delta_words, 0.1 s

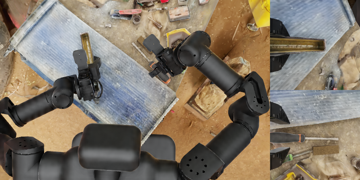R 97 1344 333, -17 98 11, 73 5 68, 59. L -200 1362 369, -11 82 56, 98 -1 21, 38. Camera 1429, 0 98 17, 100 0 0

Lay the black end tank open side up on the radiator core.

R right 2 down 14 away 10 tipnear 5 cw 2 tipleft 6 close 13 L left 2 down 2 near 2 open 13
